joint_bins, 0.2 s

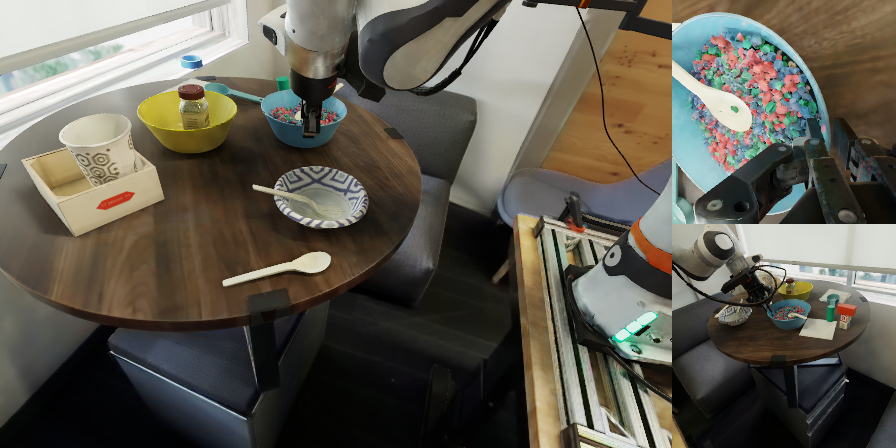R joints 15 13 -16 -125 -35 144 2, 598 -67 61, 19 -39 -90, -39 81 -44, 17. Camera 371 508 379, 19 -72 -67, -94 -34 10

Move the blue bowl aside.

128 128 128 128 129 128 128 0
